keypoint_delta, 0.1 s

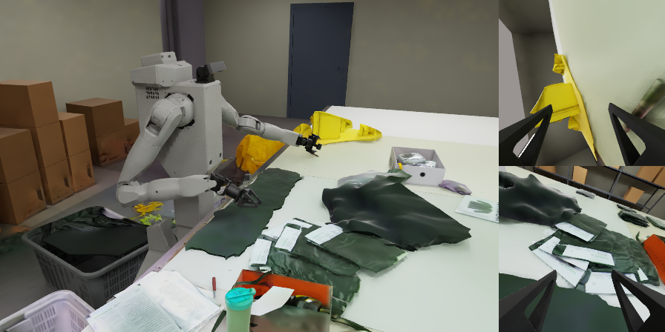R 35 727 1504, 89 36 -28, -20 -25 -95, 89. L 504 805 2660, 74 33 58, -30 94 -16, 89. Camera 881, 0 34 94, 100 0 0

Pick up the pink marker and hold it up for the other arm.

L510508503501502499501492500
